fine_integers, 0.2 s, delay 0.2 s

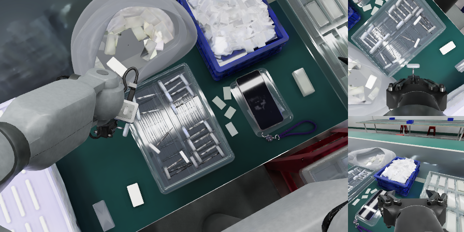R 300 -449 216, 75 34 -57, 41 -91 0, 89. L 405 149 132, -1 0 -100, -74 67 0, 5. Camera 170 102 1144, 18 -9 -98, -46 -89 0
30015,-44875,21603,-25675,-5439,-13373,8940,40453,14902,13168,12657,-28708,-50,458

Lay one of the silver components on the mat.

30015,-44875,21603,-25675,-5439,-13373,8940,40779,16571,11960,10859,-29505,-9,0
